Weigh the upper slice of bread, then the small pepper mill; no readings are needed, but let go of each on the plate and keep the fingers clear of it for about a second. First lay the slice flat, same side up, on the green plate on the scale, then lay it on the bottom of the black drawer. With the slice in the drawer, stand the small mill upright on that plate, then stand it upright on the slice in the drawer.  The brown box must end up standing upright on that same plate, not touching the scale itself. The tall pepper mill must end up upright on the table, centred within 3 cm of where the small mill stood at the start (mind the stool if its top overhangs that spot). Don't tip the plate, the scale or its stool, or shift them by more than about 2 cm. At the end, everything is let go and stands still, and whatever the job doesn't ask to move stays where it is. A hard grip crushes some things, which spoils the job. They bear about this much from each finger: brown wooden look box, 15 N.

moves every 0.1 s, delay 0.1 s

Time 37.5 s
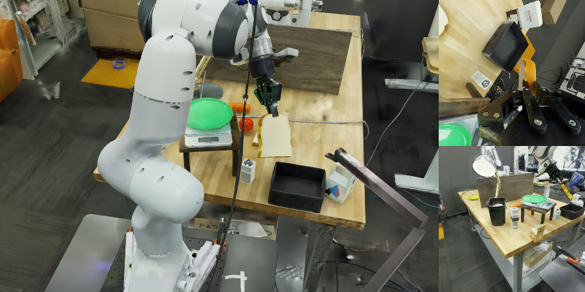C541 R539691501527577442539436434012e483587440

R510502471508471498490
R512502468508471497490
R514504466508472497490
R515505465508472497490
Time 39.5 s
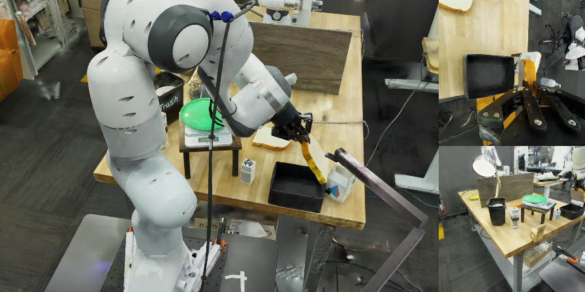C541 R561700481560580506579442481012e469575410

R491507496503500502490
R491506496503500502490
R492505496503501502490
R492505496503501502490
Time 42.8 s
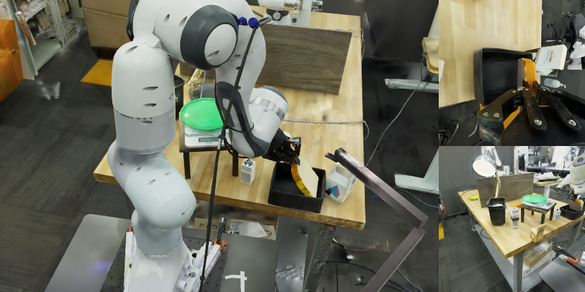C541 R555720479561579507578441478012e480578419

R509520509
R508513509
R507508509500499500520
R506505509501499501520
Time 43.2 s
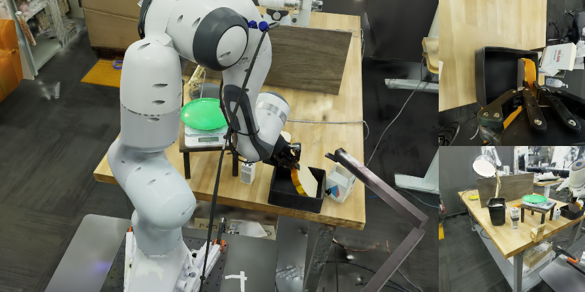C541 R556724479561579507578442478012e484580421

R506508508501499504537
R505511508502499506528
R505518507502499510536
R505524505502499512527
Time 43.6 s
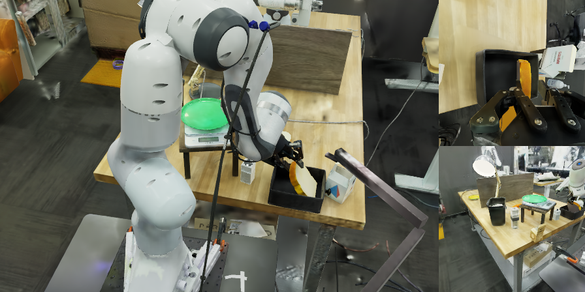C541 R556724480559580508579444477043e485581422

R507532505502499514540
R509537505502499515532
R505539506502499515522
R501539507502499514513
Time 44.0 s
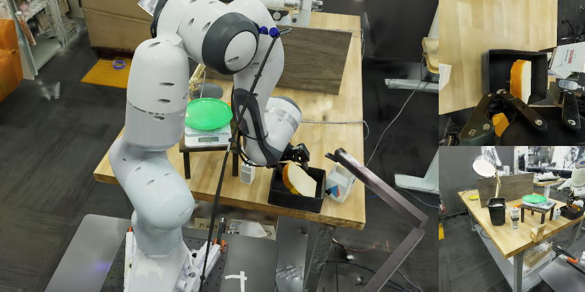C541 R556729480550586511585454475079e490583423

R498535507501498513505
R498530507501498511500
R499524507501498509500
R501519506501498507500
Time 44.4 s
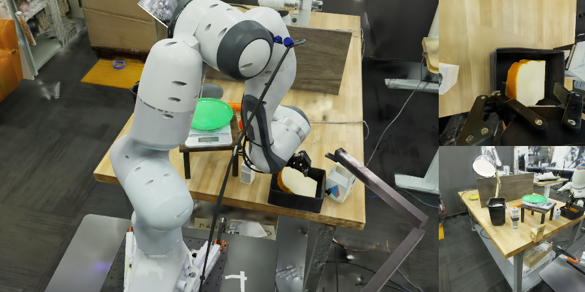C541 R555736481540591512589464473088e497587425

R501516504500498505500
R500514503500498504500
R499510502500498503500
R497506501499498503500
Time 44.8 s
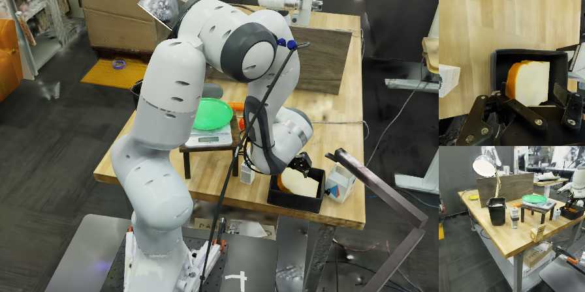C541 R555737482538592513590467473088e498588425

R496498500499498503500
R494491498499498503500
R493479496499498502500
R493467495
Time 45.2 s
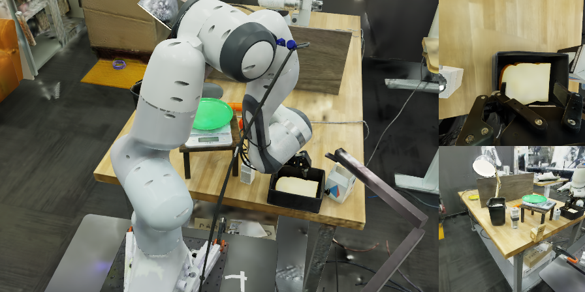C541 R554736483535593513591469473088e497587425

R494472494
R494480493
R494492493
R495499494
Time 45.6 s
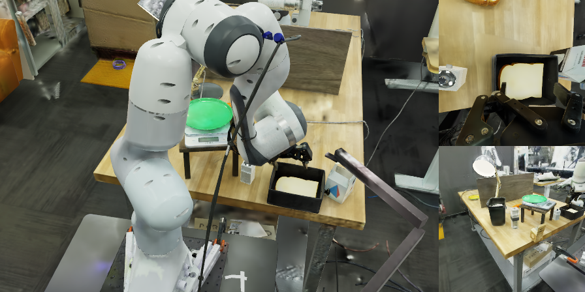C541 R554728483536592514591469473088e491583421

R497503495
R499504497
R500503498
R500502499
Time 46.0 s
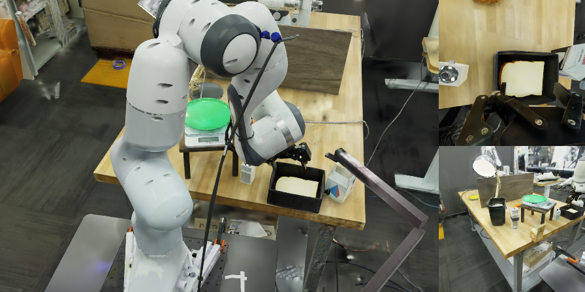C541 R553728482535593513591469474088e490582421

hold
hold
hold
R500493501
